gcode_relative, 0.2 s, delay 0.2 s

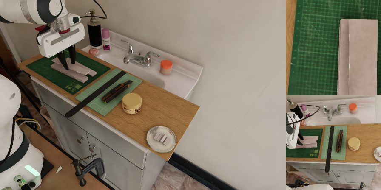R 370 161 60, -1 -2 -100, 100 6 -1, 29. Camera -36 -420 533, 63 34 -70, 53 -85 7

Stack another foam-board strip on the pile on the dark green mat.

G91 G1 X0.4 Y0.1 Z-4.8 A0.2 B0.2 C0.0 S22.5
